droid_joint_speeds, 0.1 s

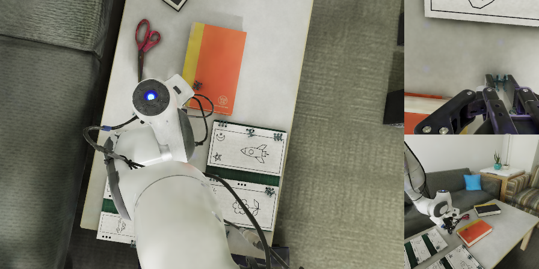R joints 16 89 0 -68 -1 158 20, 603 172 25, 0 0 -100, 8 100 0, 20. Camera 506 109 965, 5 -5 -100, 0 -100 5

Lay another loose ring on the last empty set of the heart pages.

[0.08, -0.75, 0.03, -1.09, -0.09, 0.31, -0.06, 0.91]
